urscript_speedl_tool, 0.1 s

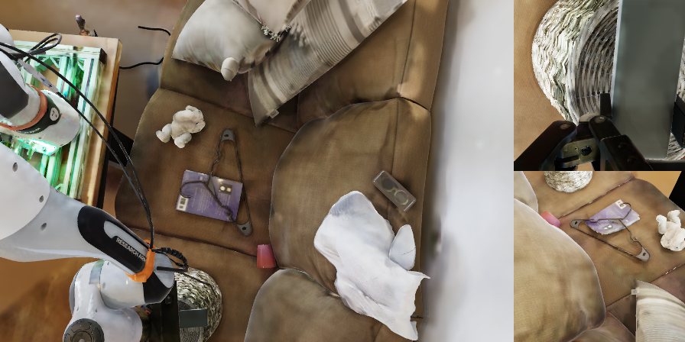R -248 902 -252, 10 98 -19, 15 -20 -97, 44. Camera 1406, 0 99 15, 100 0 0

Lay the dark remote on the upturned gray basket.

speedl(in_tool([-0.092, 0.087, 0.020, -0.01, -0.04, 0.14]), a=5)
rq_move(243)
